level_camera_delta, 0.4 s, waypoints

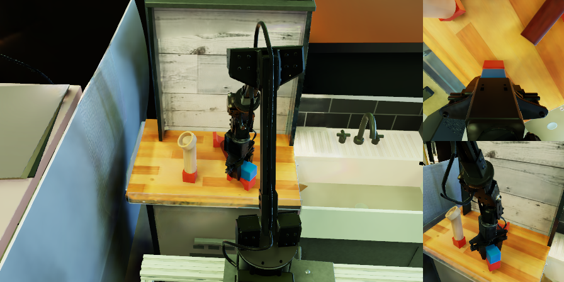R 64 679 685, 0 100 -2, 62 1 78, 30. Camera 723, 0 65 76, 100 0 0

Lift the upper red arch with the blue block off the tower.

R500512500499498500518
